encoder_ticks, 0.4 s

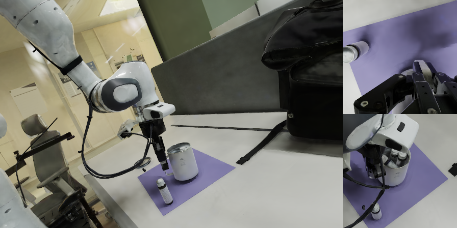R joints -45 22 32 -143 -19 153 30, 433 -63 73, -10 6 -99, 46 89 1, 14. Camera 174 -697 364, 48 85 -20, 76 -52 -38
1539,2297,2411,425,1837,3792,2385,14

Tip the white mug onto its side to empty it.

1487,2321,2448,580,2006,3508,2370,0
